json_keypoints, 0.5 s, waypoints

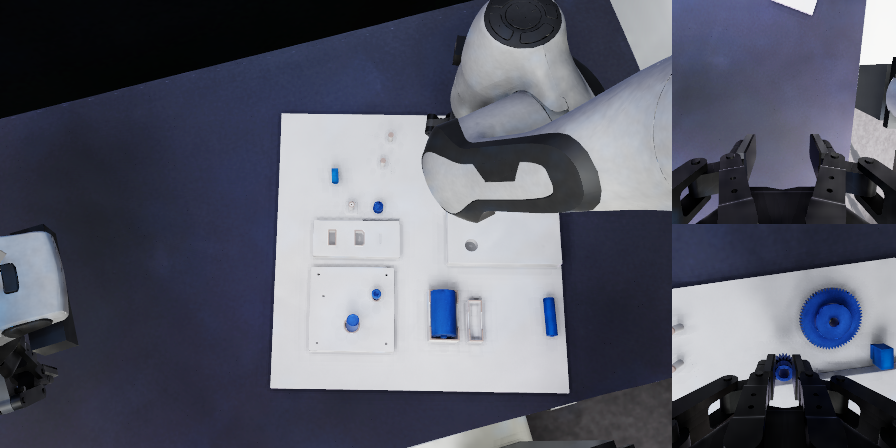R 470 -255 64, -1 -2 -100, -43 -90 2, 14. L 326 256 304, -3 -1 -100, -100 -1 3, 44. Camera 166 19 990, 27 -8 -96, -28 -96 0
{"right": {"points": [471.0, -252.0, 183.6, 477.4, -239.1, 63.2, 462.5, -270.0, 64.0]}, "left": {"points": [329.4, 257.9, 424.1, 293.5, 256.0, 305.1, 357.9, 257.0, 303.1]}}

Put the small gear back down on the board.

{"right": {"points": [458.0, -257.5, 159.9, 462.6, -248.7, 39.9, 453.8, -266.7, 39.9]}, "left": {"points": [329.2, 257.9, 424.1, 293.3, 256.0, 305.2, 357.8, 256.9, 303.2]}}
